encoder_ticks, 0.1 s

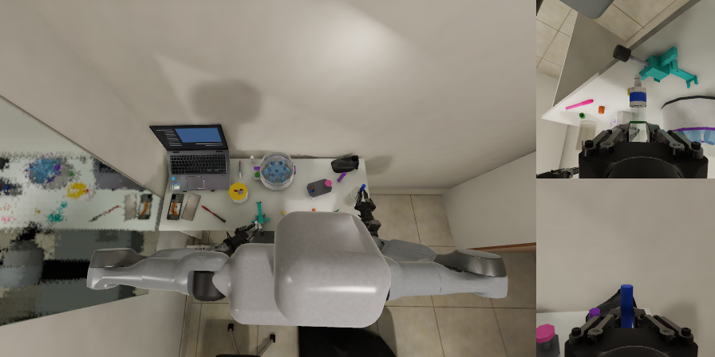R joints -39 2 -63 119 56 44 51, 397 -402 192, 95 -9 -31, -9 -100 2, 17. L joints 52 -8 59 -127 151 16 24, 213 120 145, 56 -63 -53, 74 68 -3, 24. Camera 29 41 1296, 36 2 -93, 2 -100 -2
1604,2066,1332,3404,2686,2552,2630,17,2645,1962,2715,607,3761,2230,2317,24

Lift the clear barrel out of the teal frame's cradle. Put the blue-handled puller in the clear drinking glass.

1592,2124,1321,3343,2670,2574,2641,0,2645,1962,2715,607,3761,2230,2317,0
